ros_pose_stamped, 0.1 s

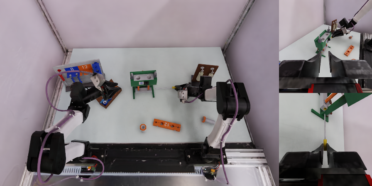R 396 -192 48, 36 86 -36, 64 5 76, 11. L 300 143 221, 53 -85 0, -85 -53 0, 25. Camera -179 16 960, 51 2 -86, 1 -100 -1
right_pose: {position: {x: 0.3960, y: -0.1921, z: 0.0476}, orientation: {x: -0.397, y: -0.722, z: -0.563, w: 0.063}}
right_gripper: {position: 0.0114}
left_pose: {position: {x: 0.2995, y: 0.1431, z: 0.2207}, orientation: {x: 0.620, y: -0.343, z: 0.617, w: 0.342}}
left_gripper: {position: 0.0245}

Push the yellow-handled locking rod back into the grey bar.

right_pose: {position: {x: 0.3963, y: -0.1878, z: 0.0475}, orientation: {x: -0.397, y: -0.722, z: -0.564, w: 0.060}}
right_gripper: {position: 0.0000}
left_pose: {position: {x: 0.2995, y: 0.1430, z: 0.2209}, orientation: {x: 0.620, y: -0.343, z: 0.617, w: 0.342}}
left_gripper: {position: 0.0242}
